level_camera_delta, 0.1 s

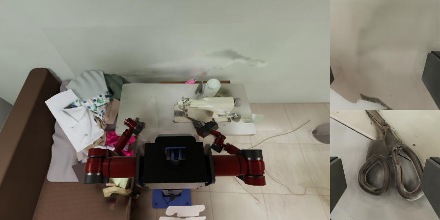R 267 1323 579, -38 70 61, 85 0 53, 64. L -253 1326 591, 7 94 33, 98 0 -21, 78. Camera 1375, -2 87 48, 100 2 0

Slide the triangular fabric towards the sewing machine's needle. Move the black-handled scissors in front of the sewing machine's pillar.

R487518511496499498500 L496523499499500501499
